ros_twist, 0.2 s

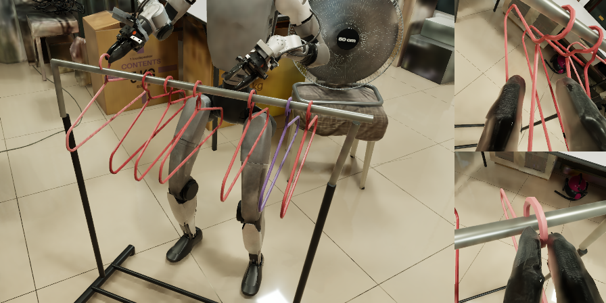R 364 -211 934, 83 -28 -48, -26 -96 11, 7. L 270 96 899, 88 -34 -34, -11 -83 55, 26. Camera 1146 467 1317, -77 -33 -55, -42 91 5

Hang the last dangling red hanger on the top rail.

right_twist: {linear: {x: 0.019, y: 0.001, z: -0.022}, angular: {x: 0.00, y: 0.00, z: 0.00}}
right_gripper: {position: 0.000}
left_twist: {linear: {x: 0.000, y: 0.000, z: 0.000}, angular: {x: 0.00, y: 0.00, z: 0.00}}
left_gripper: {position: 0.027}
